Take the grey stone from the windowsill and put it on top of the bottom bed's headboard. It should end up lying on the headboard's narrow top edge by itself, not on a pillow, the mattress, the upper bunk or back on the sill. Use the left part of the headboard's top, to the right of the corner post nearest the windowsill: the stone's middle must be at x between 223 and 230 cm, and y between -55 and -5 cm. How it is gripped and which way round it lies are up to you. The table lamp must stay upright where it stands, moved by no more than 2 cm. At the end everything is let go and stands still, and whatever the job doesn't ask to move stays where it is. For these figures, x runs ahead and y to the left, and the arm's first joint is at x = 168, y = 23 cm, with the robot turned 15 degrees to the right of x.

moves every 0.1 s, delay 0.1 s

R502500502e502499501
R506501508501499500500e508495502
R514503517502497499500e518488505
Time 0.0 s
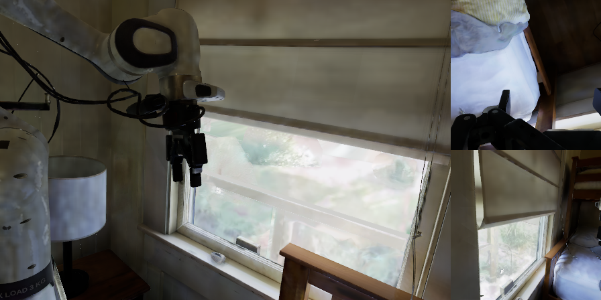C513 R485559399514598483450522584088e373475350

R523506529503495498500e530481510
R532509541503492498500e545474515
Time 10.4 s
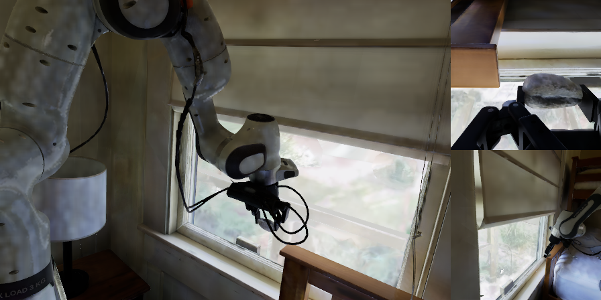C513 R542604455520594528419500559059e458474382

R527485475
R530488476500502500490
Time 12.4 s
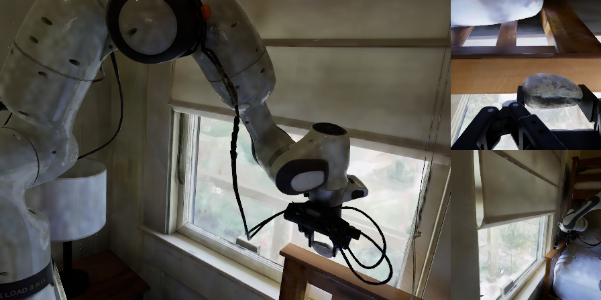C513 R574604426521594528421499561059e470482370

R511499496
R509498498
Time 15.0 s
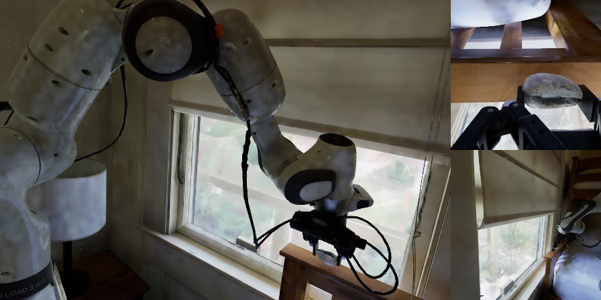C513 R577610427519595526421499561059e475487371

R506510503
R505508503
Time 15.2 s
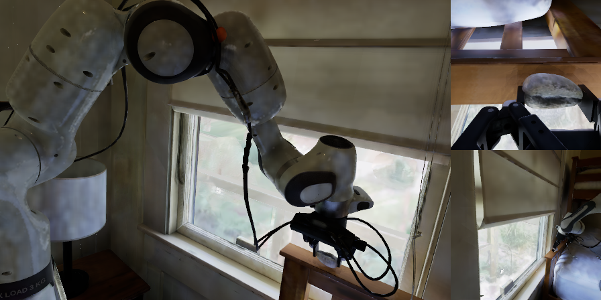C513 R578611427519595526421499561059e476488371

R505506503
R504503503
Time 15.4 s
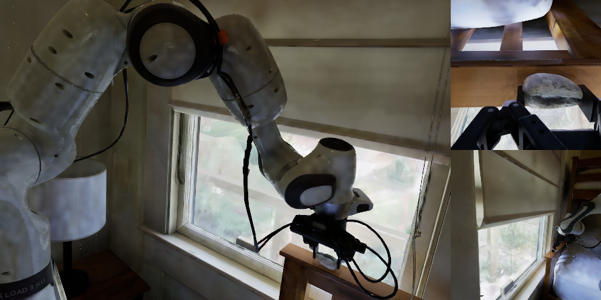C513 R578612427519595526421499561059e476489371

R504501502
R504501502
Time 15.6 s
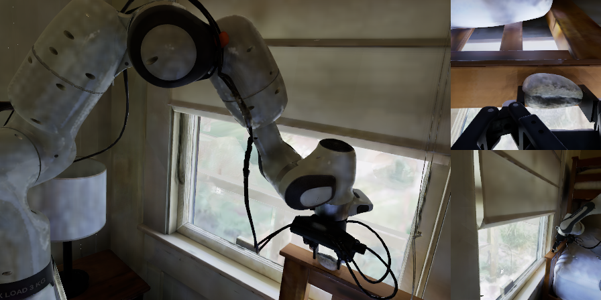C513 R578613428519595526421499561059e476489371

R504501502
R503501502
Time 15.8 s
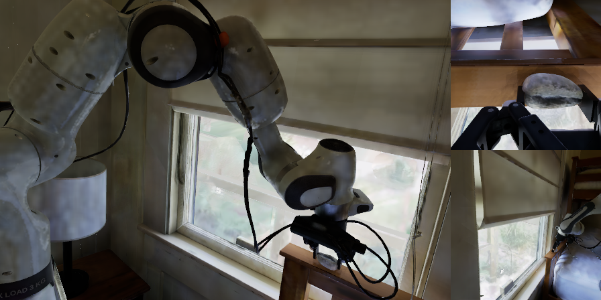C513 R578613428520594527421499561059e476489371

R502501501
hold
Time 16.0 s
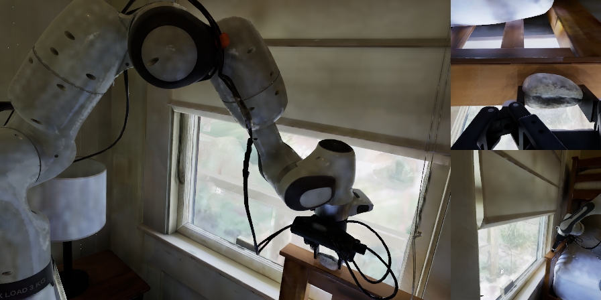C513 R579613428521594527421500561059e477489371

hold
R499501500500500500529
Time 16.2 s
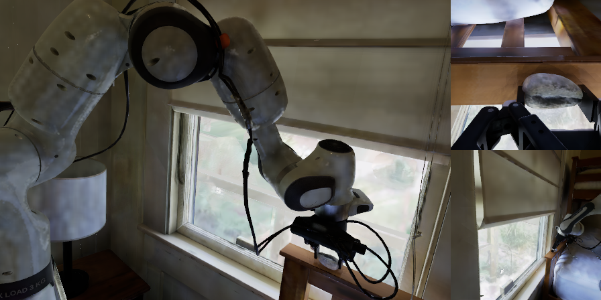C513 R579613428521594527421500561059e477489371

R499501500500500500529
R499501500500500500529
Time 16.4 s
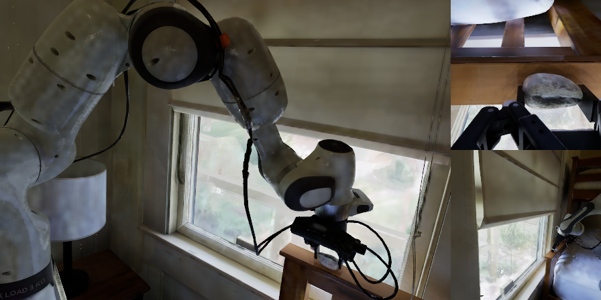C513 R579613428521594527421500561063e477489371

R499501500500500500522
R499501500500500500512
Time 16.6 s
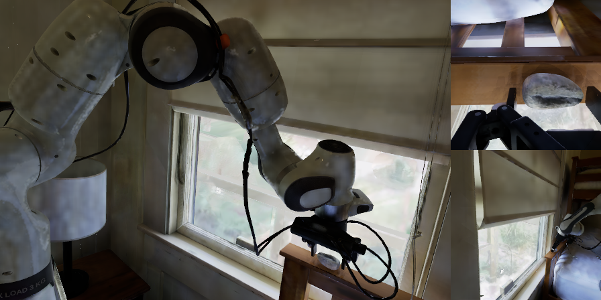C513 R579613428521594527421500561081e477489371

hold
hold
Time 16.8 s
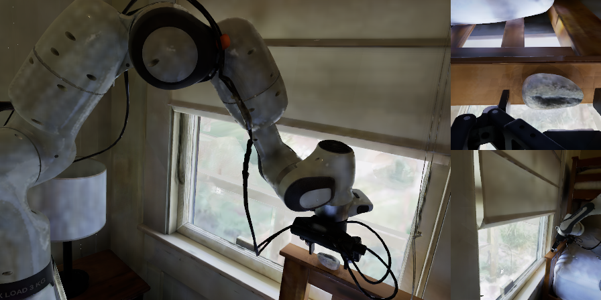C513 R579613428521594527421500561088e477489371

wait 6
R497487497
R495475495
R492454490
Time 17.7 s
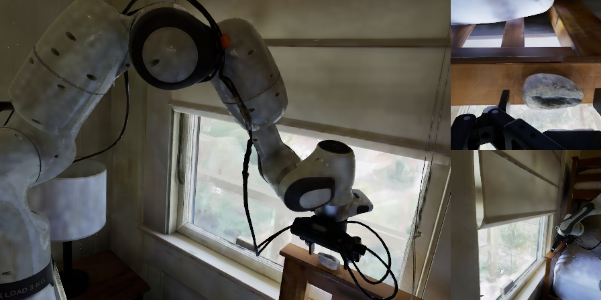C513 R579613428521594527421500561088e477489371

R487435486
R484444487
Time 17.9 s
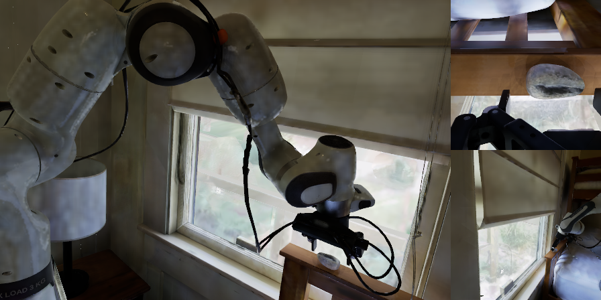C513 R581608428523593527421501562088e475487371

R481461489
R481481492499498503500
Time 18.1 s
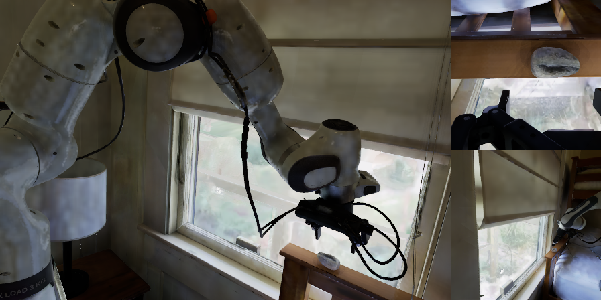C513 R581599426524593527422502563088e471483370

R482495496500498503500
R485500497501498503500
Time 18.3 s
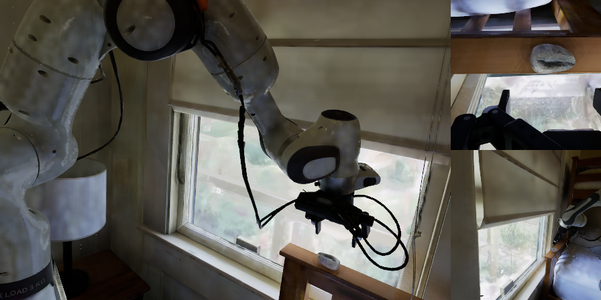C513 R580596425524594526422502563088e469481370

R487499498501498503500
R490496497
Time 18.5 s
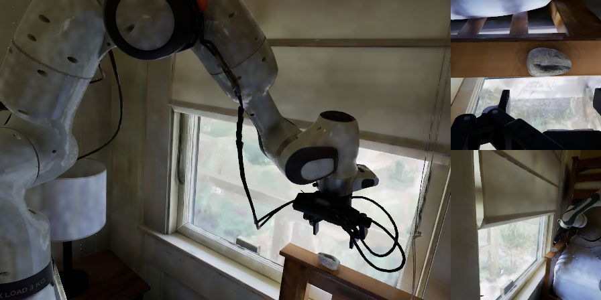C513 R578597426523594527422501563088e468481370

R494495497
R497495498
